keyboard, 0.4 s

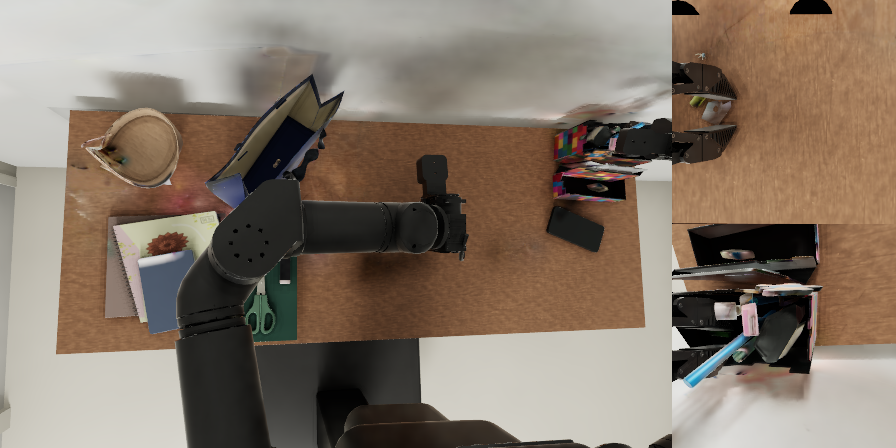R 803 764 267, 23 92 30, 3 -32 95, 18. L 293 835 77, 0 100 5, 100 0 1, 33. Camera 848, 15 99 8, 99 -16 0

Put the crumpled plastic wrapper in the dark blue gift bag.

R> d1 r5 x1 L> r10 x33
